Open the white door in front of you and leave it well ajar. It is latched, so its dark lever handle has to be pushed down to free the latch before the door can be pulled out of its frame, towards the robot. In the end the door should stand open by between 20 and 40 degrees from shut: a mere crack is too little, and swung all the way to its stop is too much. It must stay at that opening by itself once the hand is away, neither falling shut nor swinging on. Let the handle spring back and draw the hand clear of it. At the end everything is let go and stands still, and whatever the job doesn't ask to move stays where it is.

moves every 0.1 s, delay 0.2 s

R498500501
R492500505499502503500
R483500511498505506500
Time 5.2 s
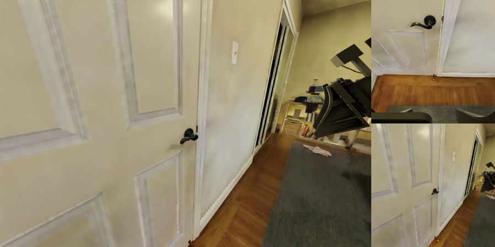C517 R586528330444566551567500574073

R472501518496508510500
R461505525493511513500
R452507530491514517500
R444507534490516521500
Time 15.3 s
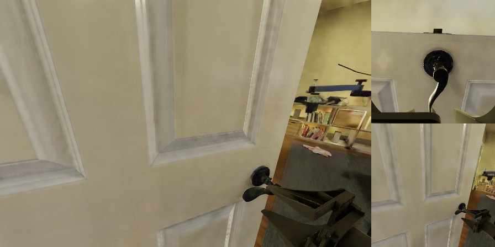C517 R546557304465501594503600500066

R507497483
R505497486
R504497487
R504498488
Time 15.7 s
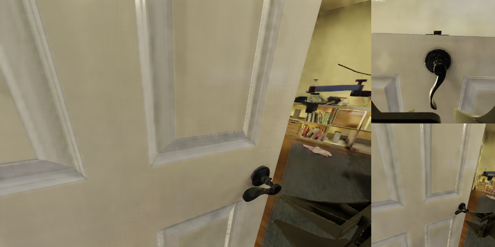C517 R548557299466501594503600500066

R504499488
R503498487
R502498489
R501498492
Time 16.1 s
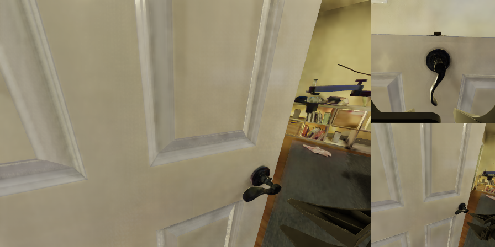C517 R550556296467501594502600500066

R500499495
R499499495
R499499495
R499499495
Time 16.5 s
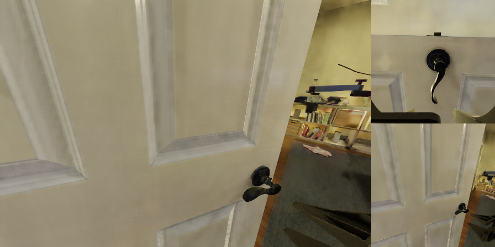C517 R550556295467500594502600500066

R499500497
hold
hold
hold
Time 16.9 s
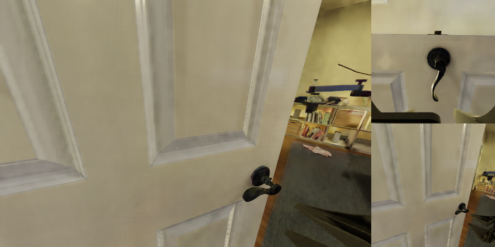C517 R550556294466500594501600500066

hold
hold
hold
hold
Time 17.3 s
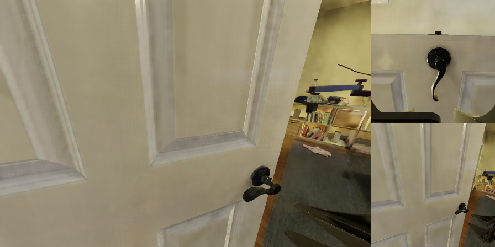C517 R550556294466500594501600500066

hold
hold
hold
hold
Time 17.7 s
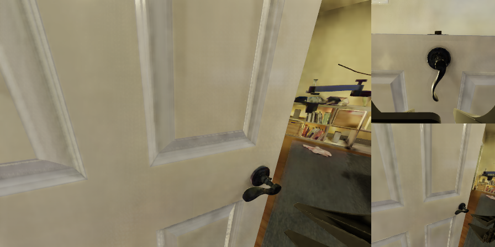C517 R550556294466500594501600500066

hold
hold
hold
hold
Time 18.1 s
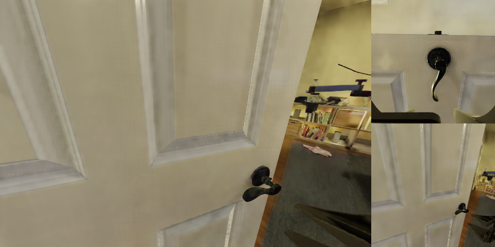C517 R550556294466500594501600500066

done
